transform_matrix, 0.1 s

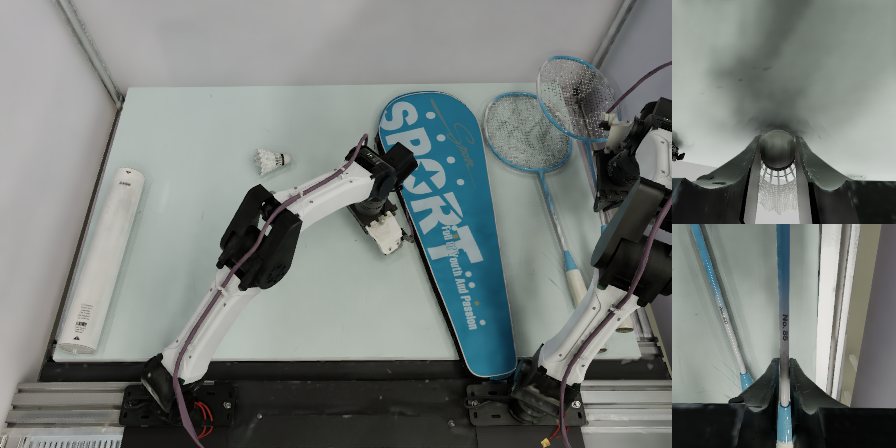R 366 -498 86, 30 -5 -95, -7 -100 3, 7. L 429 -15 14, 30 6 -95, -56 82 -13, 23. Camera -183 3 947, 51 2 -86, 0 -100 -2
right matrix: 0.950 -0.071 0.304 0.366 -0.059 -0.997 -0.048 -0.498 0.307 0.028 -0.951 0.086; gripper: 0.007
left matrix: -0.769 -0.563 0.303 0.429 -0.574 0.817 0.062 -0.015 -0.282 -0.126 -0.951 0.014; gripper: 0.023

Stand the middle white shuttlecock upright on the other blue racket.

right matrix: 0.955 -0.066 0.289 0.365 -0.056 -0.998 -0.041 -0.497 0.290 0.023 -0.957 0.080; gripper: 0.000
left matrix: -0.776 -0.564 0.284 0.428 -0.570 0.819 0.067 -0.016 -0.271 -0.110 -0.956 0.009; gripper: 0.014
